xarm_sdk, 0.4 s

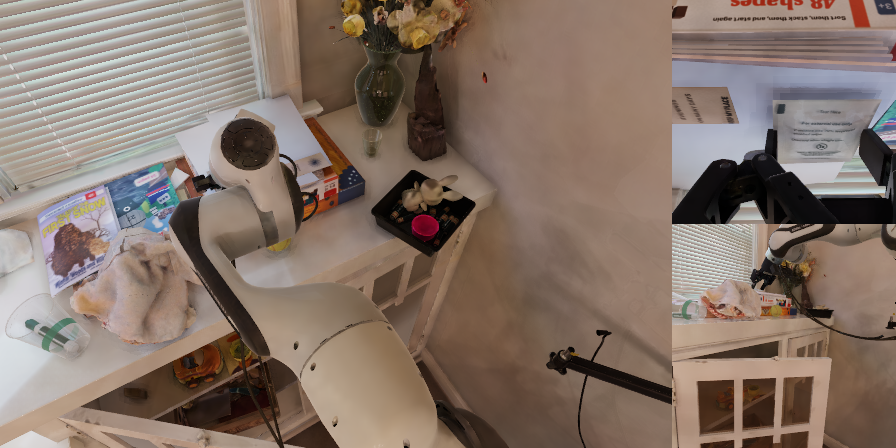R 894 -265 530, 62 -17 -77, 27 96 0, 63. Camera 307 4 1153, 45 -43 -78, -69 -72 1
arm.set_servo_cartesian([894.2, -264.6, 529.9, -179.9, 39.9, 164.5])
arm.set_gripper_position(605)

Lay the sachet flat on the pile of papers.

arm.set_servo_cartesian([893.4, -264.3, 529.4, -179.9, 39.7, 164.5])
arm.set_gripper_position(738)
